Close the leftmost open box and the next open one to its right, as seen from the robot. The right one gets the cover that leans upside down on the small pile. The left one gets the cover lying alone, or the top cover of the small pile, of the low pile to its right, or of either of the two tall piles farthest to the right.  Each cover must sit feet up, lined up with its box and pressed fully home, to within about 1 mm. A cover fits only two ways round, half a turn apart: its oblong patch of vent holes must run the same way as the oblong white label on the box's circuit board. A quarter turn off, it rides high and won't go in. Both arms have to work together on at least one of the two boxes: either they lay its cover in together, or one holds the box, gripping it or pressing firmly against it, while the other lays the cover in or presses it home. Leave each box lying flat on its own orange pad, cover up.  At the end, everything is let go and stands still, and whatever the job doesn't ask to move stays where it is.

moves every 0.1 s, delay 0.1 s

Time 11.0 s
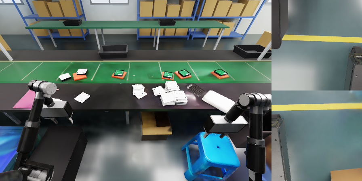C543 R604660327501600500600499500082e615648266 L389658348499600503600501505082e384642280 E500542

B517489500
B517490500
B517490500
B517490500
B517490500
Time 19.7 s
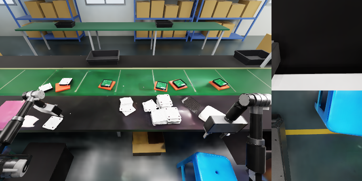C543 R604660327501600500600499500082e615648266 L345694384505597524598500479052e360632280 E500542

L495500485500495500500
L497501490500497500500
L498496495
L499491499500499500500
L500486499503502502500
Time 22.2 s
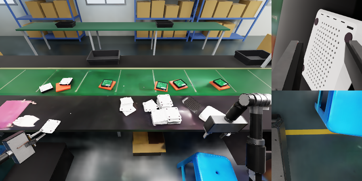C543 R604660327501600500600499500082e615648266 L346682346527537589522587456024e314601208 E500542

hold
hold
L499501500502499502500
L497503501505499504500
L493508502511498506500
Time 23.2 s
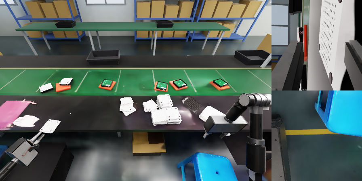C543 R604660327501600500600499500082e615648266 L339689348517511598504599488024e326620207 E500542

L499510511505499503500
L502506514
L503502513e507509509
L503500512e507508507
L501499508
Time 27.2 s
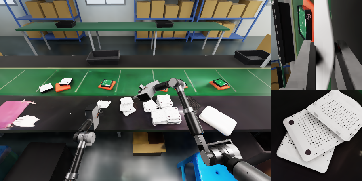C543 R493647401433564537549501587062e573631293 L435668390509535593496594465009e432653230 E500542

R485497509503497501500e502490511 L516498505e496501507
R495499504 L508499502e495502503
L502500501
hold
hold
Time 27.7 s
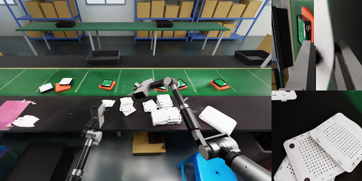C543 R488646403431562537547500588062e571627297 L440667392509535593497594465010e432653233 E500542

hold
B505502500
B509505500
B512508500
B515510500
B516512500
B516512500
B516512500
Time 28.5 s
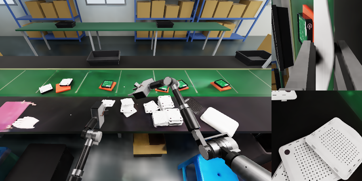C543 R488646403431562537547500588062e572627297 L440667392509535593497594465010e432653233 E500542

B516512500
B516512500
B516512500
B516512500
B516512500
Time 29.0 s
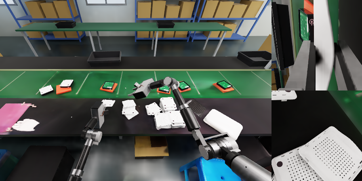C543 R488646403431562537547500588062e572627297 L440667392509535593497594465010e432653233 E500542

B516512500
B516512500
B516512500
B516513500
B516513500
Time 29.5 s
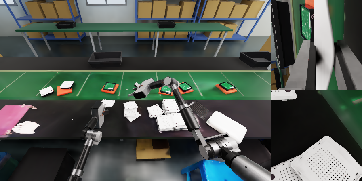C543 R488646403431562537547500588062e572627297 L440667392509535593497594465010e432653233 E500542

B516513500
B516512500
B516512500
B516512500
B516512500
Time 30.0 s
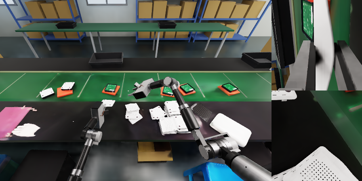C543 R488646403431562537547500588062e572627297 L440667392509535593497594465010e432653233 E500542

B516512500
B516512500
B515512500
B515512500
B515512500
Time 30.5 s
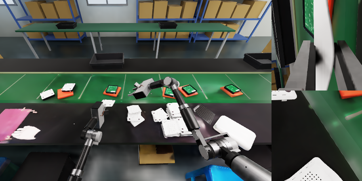C543 R488646403431562537547500588062e572627297 L440667392509535593497594465010e432653233 E500542

B516512500
B516513500
B516513500
B516513500
B516512500
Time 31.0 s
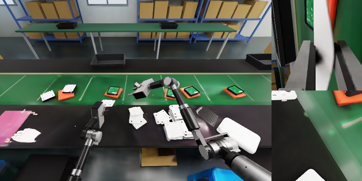C543 R488646403431562537547500588062e572627297 L440667392509535593497594465010e432653233 E500542

B516512500
B516512500
B516512500
B516512500
B516512500
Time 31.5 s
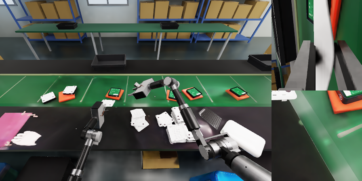C543 R488646403431562537547500588062e572627297 L440667392509535593497594465010e432653233 E500542

B516512500
B516512500
B516512500
B516513500
B516513500
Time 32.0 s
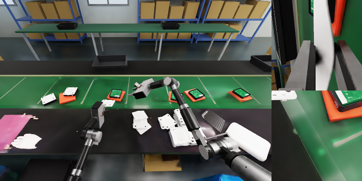C543 R488646403431562537547500588062e572627297 L440667392509535593497594465010e432653233 E500542

B516513500
B516512500
B516512500
B516512500
B516512500
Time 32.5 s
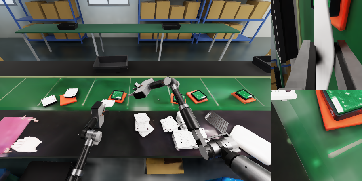C543 R488646403431562537547500588062e572627297 L440667392509535593497594465010e432653233 E500542

B516512500
B516512500
B516512500
B516512500
B516512500
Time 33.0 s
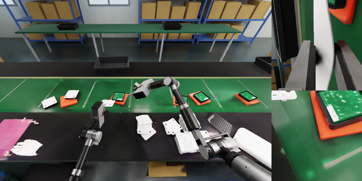C543 R488646403431562537547500588062e572627297 L440667392509535593497594465010e432653233 E500542

B516513500
B516513500
B516513500
B516512500
B516512500
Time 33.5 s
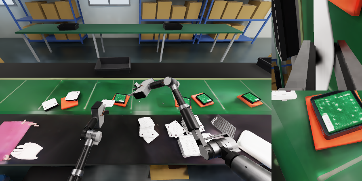C543 R488646403431562537547500588062e572627297 L440667392509535593497594465010e432653233 E500542

B516512500
B516512500
B516512500
B516512500
B516512500
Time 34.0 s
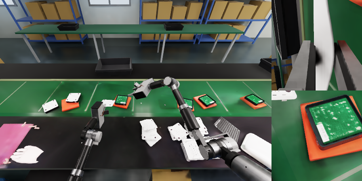C543 R488646403431562537547500588062e572627297 L440667392509535593497594465010e432653233 E500542

B515512500
B515512500
B516512500
B516512500
B516513500
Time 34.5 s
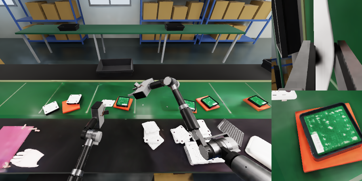C543 R488646403431562537547500588062e572627297 L440667392509535593497594465010e432653233 E500542

B516513500
B516513500
B512509500
B508506500
B504503500
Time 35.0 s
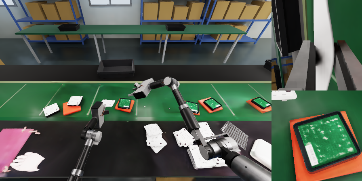C543 R488646403431562537547500588062e572627296 L440667392509535593497594465010e433652233 E500542

hold
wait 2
L506499501499500501491
L511499502
L523499505e496501507
L534500508500501500491e495501511
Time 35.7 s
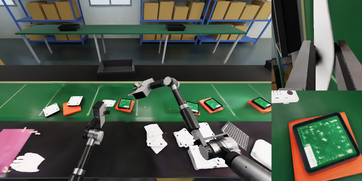C543 R488646403431562537547500588062e572627297 L445667393508536593496593464010e433652235 E500542

L544499510500503501491
L549499511
L545501513500502500491e496498524
L539504515e494498526
L526507516
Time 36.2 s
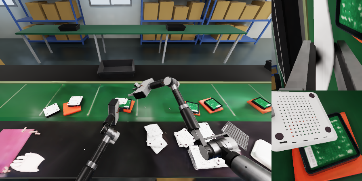C543 R488646403431562537547500588062e572627297 L466668399511536593495593464010e433651244 E500542

L514510516
L506510514e486500521
L502509513e478502521
L501505509
L500504505
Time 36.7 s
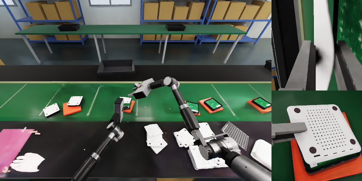C543 R488646403431562537547500588062e572627297 L471674406511536593494593464010e428651254 E500542

L500502502e487501508
Le487502506
hold
hold
hold
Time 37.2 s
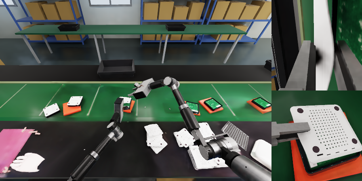C543 R488646403431562537547500588062e572627297 L472674407511536593494593464010e425651256 E500542

hold
hold
L500501501500501499491
L500503501
L499505500500502499491e476502511
L500507500e469502514
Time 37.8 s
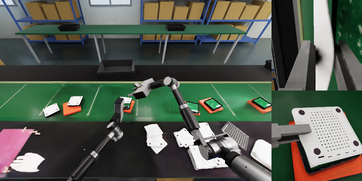C543 R488646403431562537547500588062e572627297 L473675407514536592496593464010e423651258 E500542

L499505501
L500502501
L500501500e490499506
Le489500506
hold
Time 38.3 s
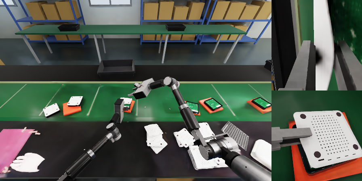C543 R488646403431562537547500588062e572627297 L473677407515536592495593465010e415652262 E500542

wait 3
L499501500
L498501500e487499508
L498501500e484498510
hold
hold
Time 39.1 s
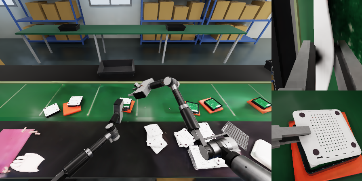C543 R488646403431562537547500588062e572627297 L472678407514536592494593465010e411651264 E500542

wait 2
L500501499
L501501499500499500491
L501502500500499500514
L501502500e491498508
L500502500498499500496e487496512
